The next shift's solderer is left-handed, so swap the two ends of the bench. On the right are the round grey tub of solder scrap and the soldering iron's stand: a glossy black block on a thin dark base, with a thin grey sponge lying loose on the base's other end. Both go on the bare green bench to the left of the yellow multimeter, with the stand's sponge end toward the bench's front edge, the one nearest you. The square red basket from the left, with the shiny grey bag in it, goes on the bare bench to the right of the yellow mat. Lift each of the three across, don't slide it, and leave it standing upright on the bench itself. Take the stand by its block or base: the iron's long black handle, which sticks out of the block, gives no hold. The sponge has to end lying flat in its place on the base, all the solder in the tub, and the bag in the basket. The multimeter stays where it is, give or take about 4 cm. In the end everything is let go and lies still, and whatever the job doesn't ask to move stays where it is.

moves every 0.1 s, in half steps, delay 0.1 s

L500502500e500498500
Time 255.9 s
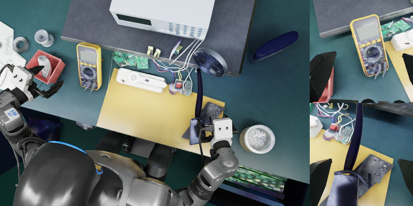C583 R530686255486562577599506513082e509667188 L400666287548559565581499441082e383663229

L499512502497504505500e495496497
L498524507495510512500e492490494
L497536511492514517500e488484493
L495544514492518517500e483480492
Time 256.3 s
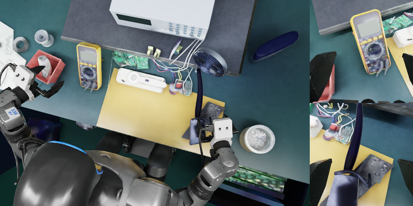C583 R530686255486562577599506513082e509667188 L399671288546565560578502437082e381661227

L496550516492518517500e483476490
L497554518494518514500e481472491
L495556518496514509500e481470491
L491558519499508504500e480468489
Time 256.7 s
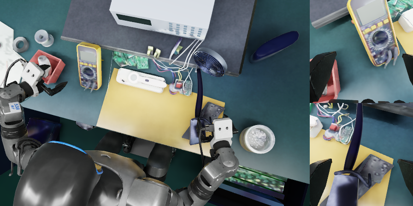C583 R530686255486562577599506513082e509667188 L398680290545573552572505431082e378657226

L484554519504500499500e483466490
L475548521507492496500e483466492
L463540523509484495500e486468495
L451530524512478497500e489468499
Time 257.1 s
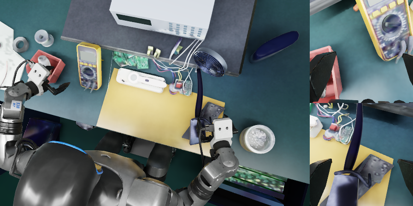C583 R530686255486562577599506513082e509667188 L393691292542573554574507433082e375651224

L443522520514474498500e491472498
L438514517515472500500e491474498
L440506516515474502500e494478500
L448500516513478503500e496484501
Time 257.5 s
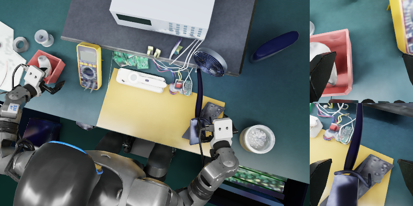C583 R530686255486562577599506513082e509667188 L382696293531571563583511446082e374647223

L464494514511484501500e499490502
L482492509506492500500e498494501
L491490507
L496490507
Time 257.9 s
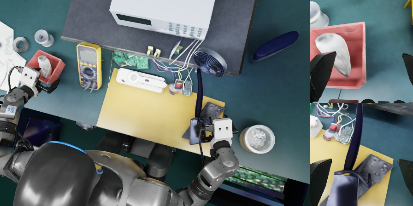C583 R530686255486562577599506513082e509667188 L378697294527569567586514451082e373645224

L496490507
L498490507
L498490507
L498490507
L497492505
L499496502
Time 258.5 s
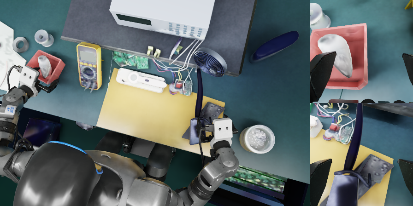C583 R530686255486562577599506513082e509667188 L378696295526569568587514452082e373645224

hold
hold
hold
L500500500500500500460
L500500500500500500460
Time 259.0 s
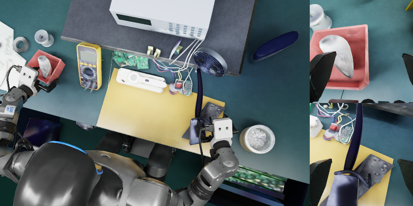C583 R530686255486562577599506513082e509667188 L378695295526568568587514452067e373645224

L500500500500500500460
L500500500500500500478
L500500500500500500491
hold
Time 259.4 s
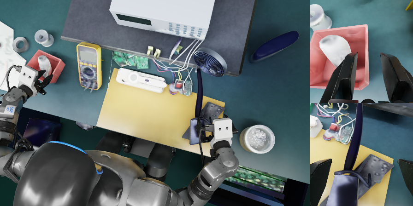C583 R530686255486562577599506513082e508667188 L378695295526568568587514452027e373645224

hold
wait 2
R493508491498502499500 L501506502
R488518485493504498500 L501512504
R475532470488510493500 L501526510
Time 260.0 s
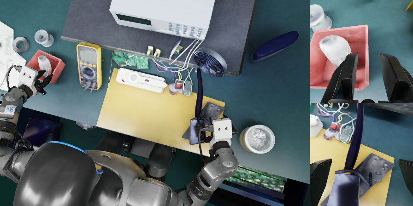C583 R529688253487564576599506512082e506667186 L378695296527568569587514452027e374646225

R469542461483512490500 L499538511
R465552456483514490500 L499548511
R468556459483512490500 L498554507496500501500
R479562475490506492500 L498550507
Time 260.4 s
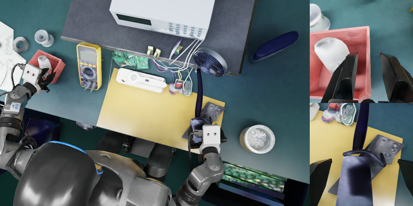C583 R523698245497572569600503502082e498668181 L378703299527567569587513453027e376651228

R490568486495502495500 L497544505
R496564495 L499536504
R498556494 L501532502
R499540496 L502524501496500501500
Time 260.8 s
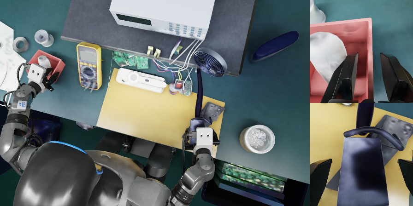C583 R522708244498573568600502501082e494668179 L378707300527567569587513453027e378655230

R499530496 L502520499
R497518497499498498460 L504512499498502501473
R498508499501498498460 L504508499498502501473
R498502499502500499460 L506504500498504501487
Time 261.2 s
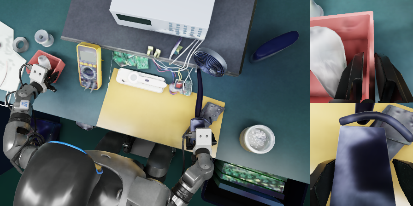C583 R521711243497573568600502503058e493668180 L378709300527568569588512454005e379656232

R503502497499502498460 L504504501
R503502497499502498460 L504504501
R503502497499502498460 L504504501
R503494497 L504492501
